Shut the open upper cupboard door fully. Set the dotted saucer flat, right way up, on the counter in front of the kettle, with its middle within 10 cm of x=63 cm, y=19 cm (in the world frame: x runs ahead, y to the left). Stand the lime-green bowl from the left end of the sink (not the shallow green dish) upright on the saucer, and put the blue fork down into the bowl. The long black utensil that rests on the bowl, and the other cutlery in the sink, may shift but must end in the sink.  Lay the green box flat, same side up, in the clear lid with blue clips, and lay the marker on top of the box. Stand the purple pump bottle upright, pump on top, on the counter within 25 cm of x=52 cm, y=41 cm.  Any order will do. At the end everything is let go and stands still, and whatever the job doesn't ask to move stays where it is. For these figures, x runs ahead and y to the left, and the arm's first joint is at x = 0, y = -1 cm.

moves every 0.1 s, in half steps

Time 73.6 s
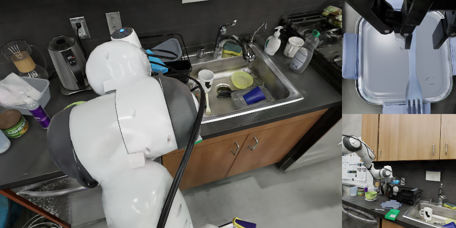C552 R476682409515598509558499418034e485567296

hold
hold
hold
hold
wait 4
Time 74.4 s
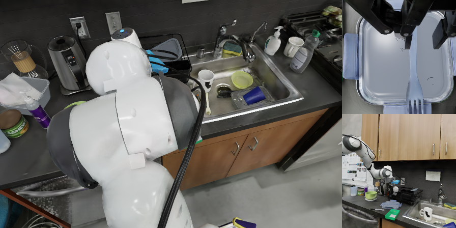C552 R476682409514598510558499418034e486567296

hold
R508526503
R515550505
R522564507
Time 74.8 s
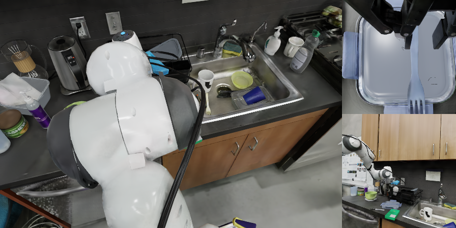C552 R477684408514598510558500418034e485568296

R523572511
R519572515
R513568518
R508558517
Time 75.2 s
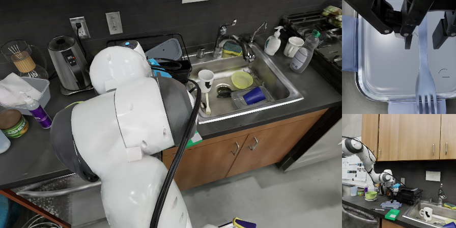C552 R480693408516598510557499418034e484570299

R503550516
R499540514
R496534514
R496526514
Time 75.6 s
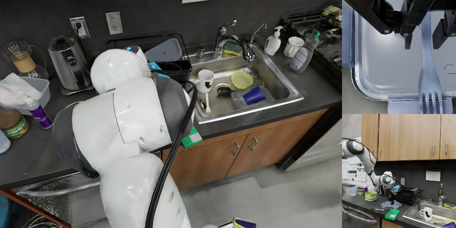C552 R481697409517598511557499418034e483572301

R495522512
R495518512
R495516512
R495516512
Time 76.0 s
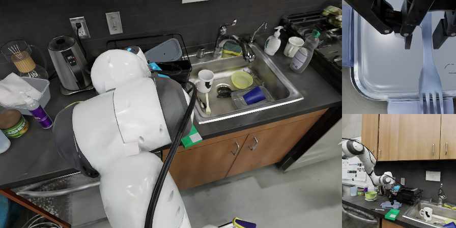C552 R481698409516598511557499418034e483573302

R495516512
R496514514498500504466
R496510514499500501466
R498504513500500500470
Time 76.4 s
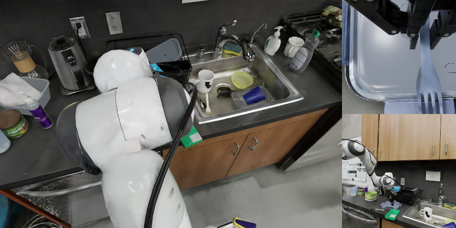C552 R481699410514598510558500418018e484574303

R497502508500500500480
R499502501499500499486
R499502499499502499486
R500502494499502499486
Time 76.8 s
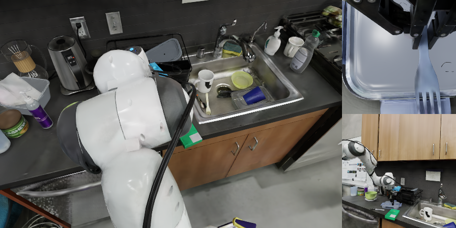C552 R481699411514598511558500419015e483574304

R500502494
R500502494
R500502494
R500502494
R500464494
R500426494
R502398496
